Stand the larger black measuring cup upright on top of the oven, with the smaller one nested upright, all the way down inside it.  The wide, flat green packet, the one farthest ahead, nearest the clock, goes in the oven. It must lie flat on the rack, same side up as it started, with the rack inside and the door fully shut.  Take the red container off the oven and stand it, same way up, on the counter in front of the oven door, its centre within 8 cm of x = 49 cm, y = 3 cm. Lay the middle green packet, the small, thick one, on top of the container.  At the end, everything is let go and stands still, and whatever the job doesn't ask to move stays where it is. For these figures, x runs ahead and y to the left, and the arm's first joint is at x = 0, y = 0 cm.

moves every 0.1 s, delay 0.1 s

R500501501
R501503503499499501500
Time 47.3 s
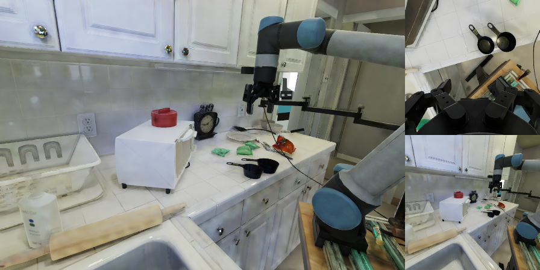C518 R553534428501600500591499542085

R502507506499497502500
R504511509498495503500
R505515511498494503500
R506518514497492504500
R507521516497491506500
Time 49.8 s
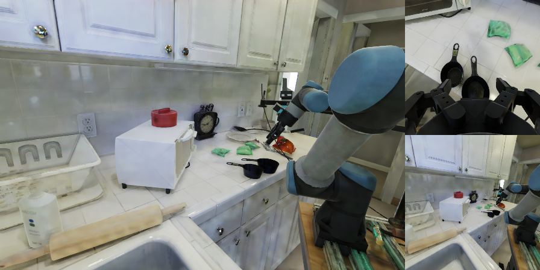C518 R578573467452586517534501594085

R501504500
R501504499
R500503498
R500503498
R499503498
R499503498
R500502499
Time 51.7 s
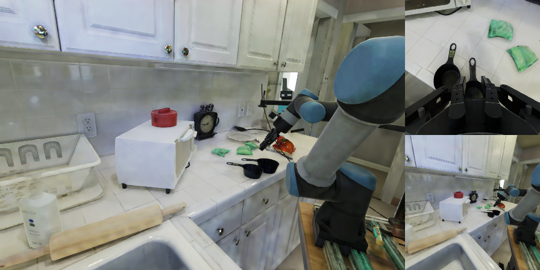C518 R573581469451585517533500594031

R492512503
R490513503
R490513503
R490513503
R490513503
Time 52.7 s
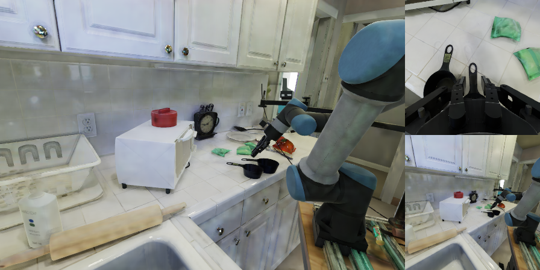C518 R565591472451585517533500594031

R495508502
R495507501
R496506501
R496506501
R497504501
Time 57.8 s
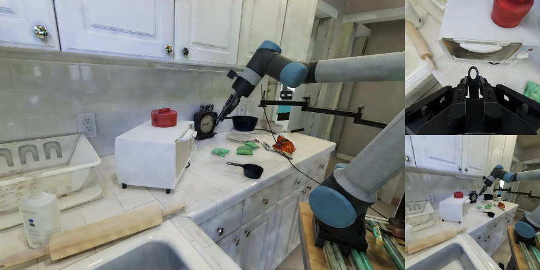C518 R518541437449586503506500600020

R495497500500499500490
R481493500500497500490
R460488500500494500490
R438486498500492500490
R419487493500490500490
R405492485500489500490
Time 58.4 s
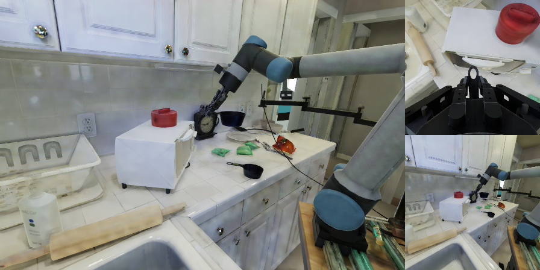C518 R498536437449586498496500600020

R397500475500488500490
R396508464500488500490
R403515457500489500490
R416518454500490500490
R434518459500492500490
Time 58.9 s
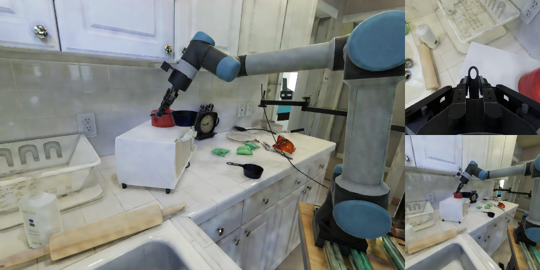C518 R453539422450586489478500598020

R459513471500495500490
R482507487
R496502497
hold
hold
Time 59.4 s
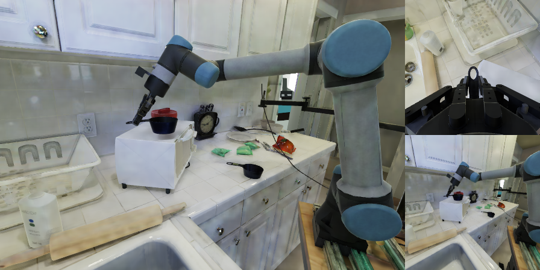C518 R443543415450586487474500597020

hold
R499503500
R499505500
R500506499
R501507499
R501507499
R501507499
R501507499
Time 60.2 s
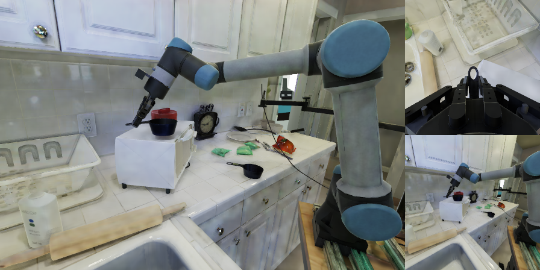C518 R442544415450586487474500597020

R501507499
R501506499
R501506499
R501506499
R501506499
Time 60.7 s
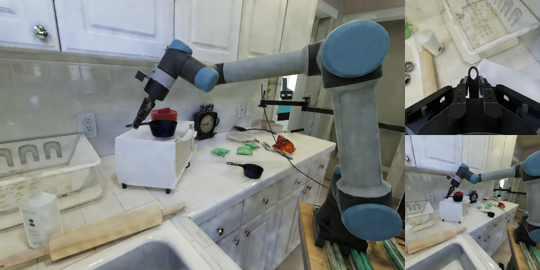C518 R442546415450586487474500597020

R501506499
R501506499
R501507499
R501507499
R501507499
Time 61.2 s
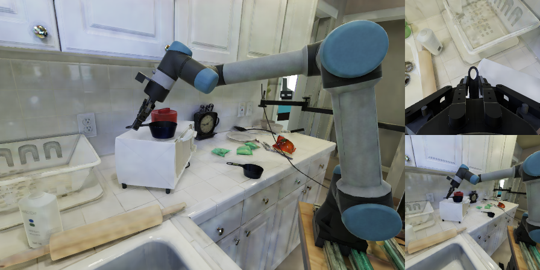C518 R442547415450586487474500597020

R501506499
R501506499
R501505499
R501504499
R501503499
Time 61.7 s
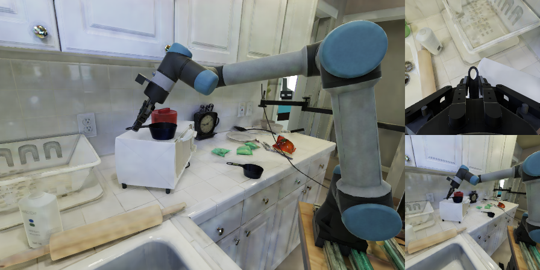C518 R442548415450586487474500597020

R501503499
R501503499
R501502499
hold
hold
hold
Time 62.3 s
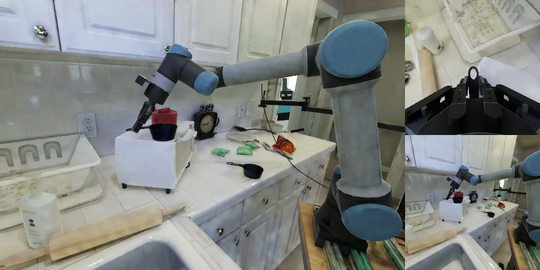C518 R443549415450586487474500597020

R500500500500500500522
R500500500500500500522
R500500500500500500522
R500500500500500500515
R509486503
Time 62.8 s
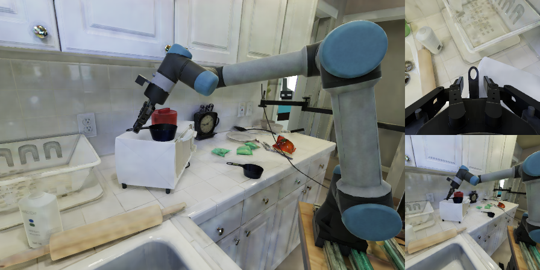C518 R443549415450586487474500597042

R518472505
R527463508
R529464509
R533467511
R536470511
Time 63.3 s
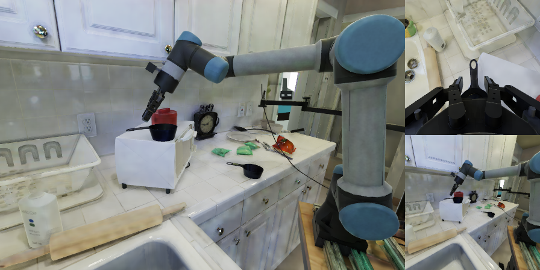C518 R454536417451586486474501597042

R524481508
R511490504
R501497501
R500497501
R500497501
R500498501
R500498501
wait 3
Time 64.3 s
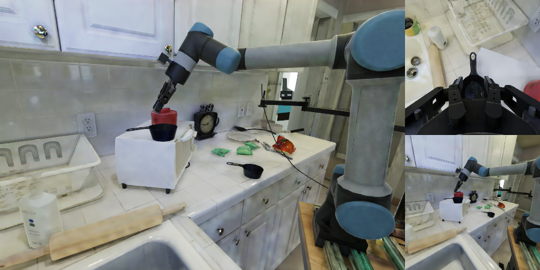C518 R460532419451586486474500597042

R505499505
R517499517500503500500
R536500533500506500500
R555503547499509501500
R573506555499511501500
R587511556499514502500
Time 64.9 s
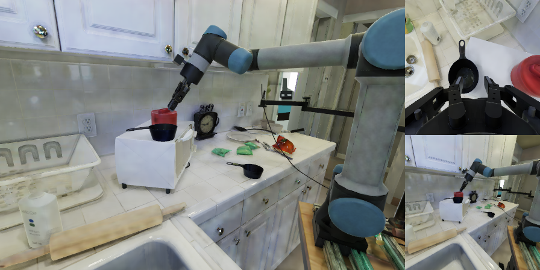C518 R478532434448585491484501599042

R597517552499516502500
R603525544499517503500
R603533533500517503500
R599541522500518503500
R591547512501518503500
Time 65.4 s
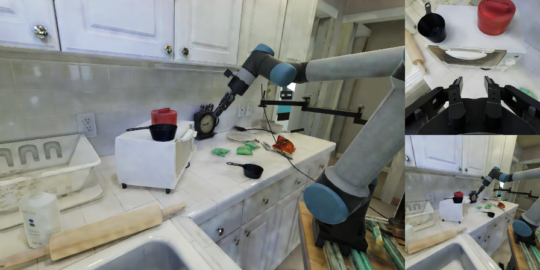C518 R519542452444583503508501600042

R580552505501518503500
R568555500501517503500
R555555498501515503500
R544551497501513503500
R532545496501511502500
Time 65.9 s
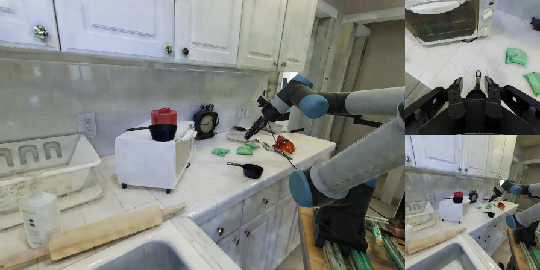C518 R554567453443580521536500593042

R523536497501509501500
R513523498501506501500
R506511499
R501504499
R500503499
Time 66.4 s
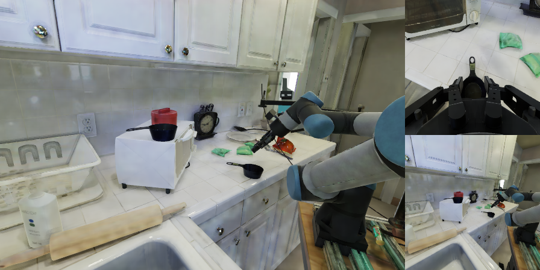C518 R560576453444578528544499590042

R500503499
R500502499
R500502499
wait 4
R496505502
R492509504
R490513505
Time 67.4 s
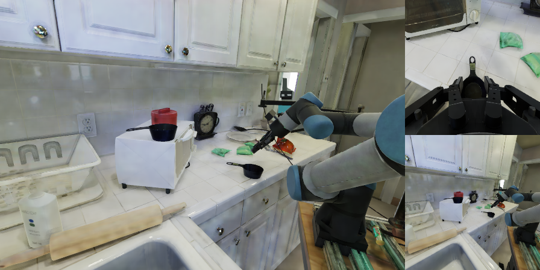C518 R559578453444578527544500590042

R490513504
R490513504
R489513504
R492509503
R492509502
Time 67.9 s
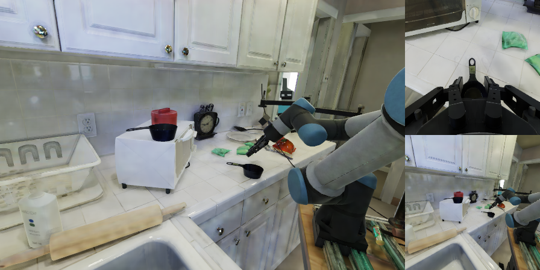C518 R554584456444578527544500590042

R492510503
R490513504
R490513504
R490513503
R490512503
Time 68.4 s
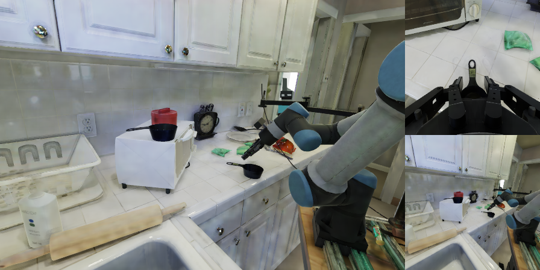C518 R551588457444578528544500590042

R492510502
R493509502
R494508502
R493509502
R494508502
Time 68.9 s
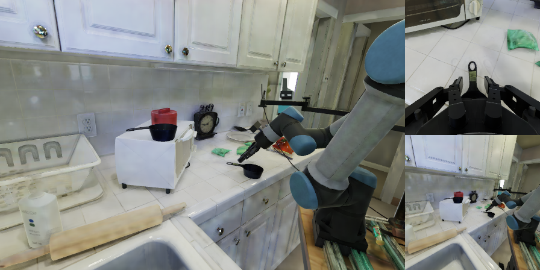C518 R547592459444578527544500590042

R494507502
R495506502
R495506501
R496505502
R497503501
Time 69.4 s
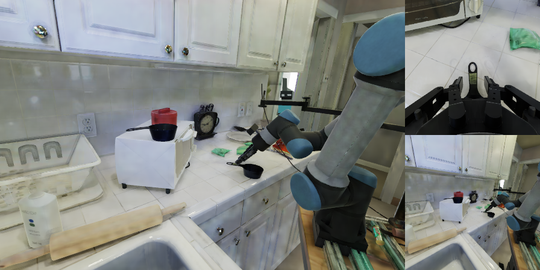C518 R545596460444578527544500590042

R498503501
R498502501
R497503501
R497503501
R497503501
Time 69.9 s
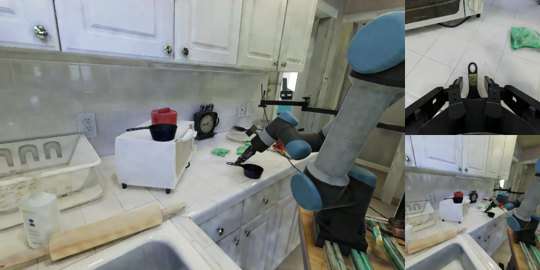C518 R545597460444579527544500590042

R498503501
R498502501
R498502500
R498502500
R498502501
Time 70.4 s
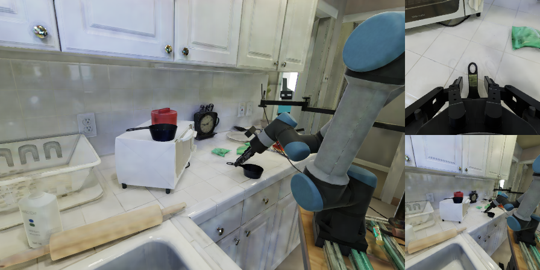C518 R544598460444578527544500590042

R498502501
R498502501
R498502501
R498502501
R498502501
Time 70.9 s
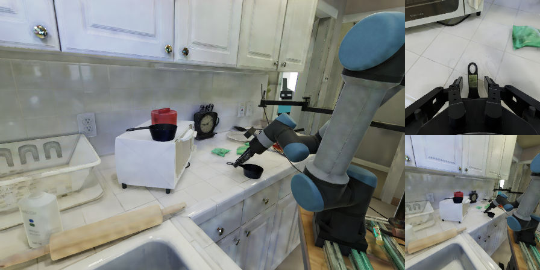C518 R543599461444579527544500590042

R498501500
R498501500500500500460
R499500500500500500460
R499500501500500500460
R499499500500500500473
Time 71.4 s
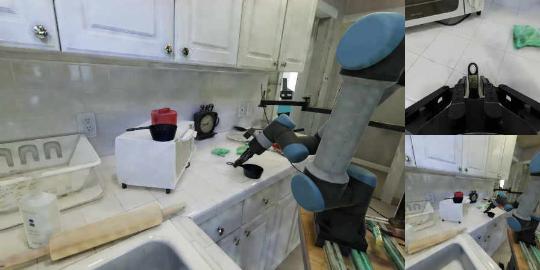C518 R543600461444579527544500590019

R499499500500500500481
R500499501500500500481
R500500501500500500481
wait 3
R499478500
R498457499
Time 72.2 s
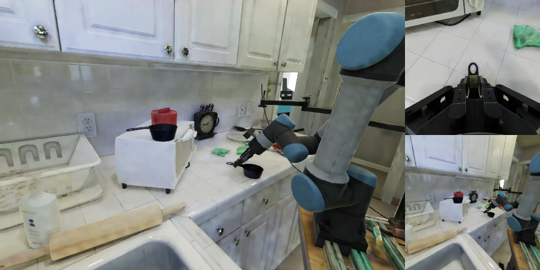C518 R543599461445579526544501590019

R489442493501497500490
R481446486500494500490
R472450478500491500490
R469453475500491500490
R466455473501490500490
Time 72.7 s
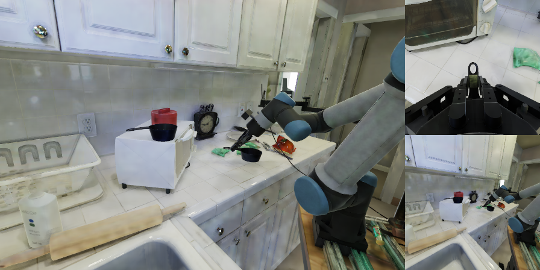C518 R534575454442579521535500594019

R466456473500490500490
R466455473500490500490
R466455473500491500490
R466456473500491500490
R466456473500490500490
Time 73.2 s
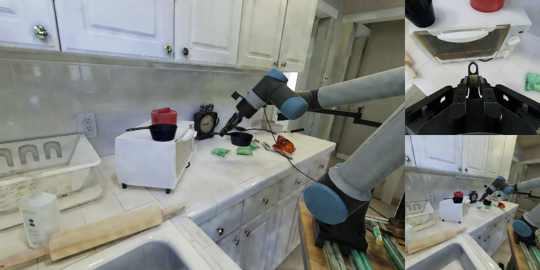C518 R518554442440579513521500598019

R467456473500490500490
R467456473500490500490
R479473483500494500490
R491490493
hold
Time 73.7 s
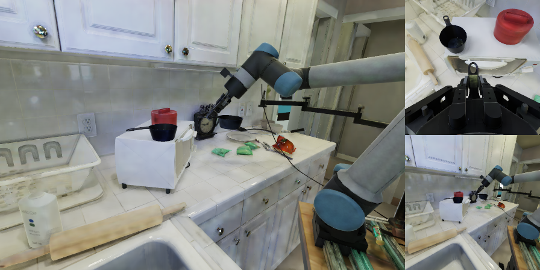C518 R507539433438579505509500600019

hold
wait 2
R494499500
R477492499500496500490
R452483497500492500490
R429478492500487500490
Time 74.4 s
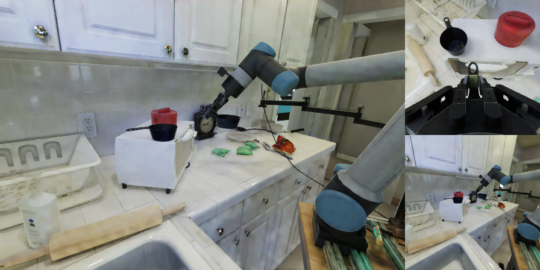C518 R499536433438579503505500600019

R412479484500485500490
R404486474500484500490
R403493466500484500490
R411501462500486500490
R428504464500488500490
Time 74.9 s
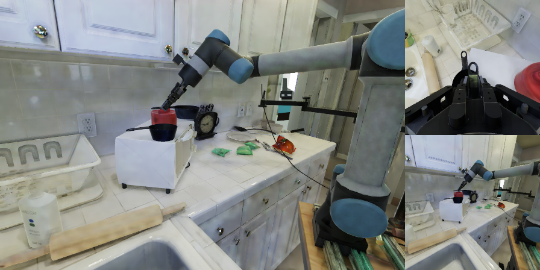C518 R458531422439579488481500598019

R454505474500492500490
R480502487500496500490
R495501496
hold
hold
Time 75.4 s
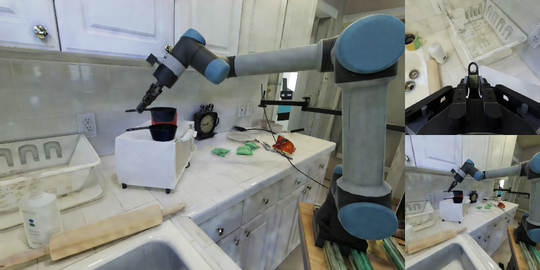C518 R446532416440579484474500597019

hold
R499505499
R499510499
R500513499
R500513499
R500512499
R500509499
